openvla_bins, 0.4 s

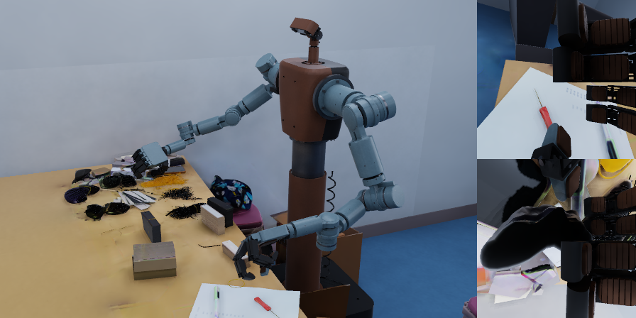R -445 76 2329, -40 64 65, 88 6 48, 24, tips -71 -77 104, -73 -109 110, -51 -122 109, -14 -80 59, 5 -92 53. L 54 332 1426, 20 96 -19, -75 2 -66, 37, tips -73 78 105, -76 124 112, -53 136 111, -12 83 61, 8 91 52. Camera 893, 0 -94 -34

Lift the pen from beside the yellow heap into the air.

131 129 128 128 127 127 47 128 128 128 128 128 128 128 128 128 128 128 128 128 128 128 128 128 128 128 128 128 66 128 128 128 128 128 128 128 128 128 128 128 128 128 128 128
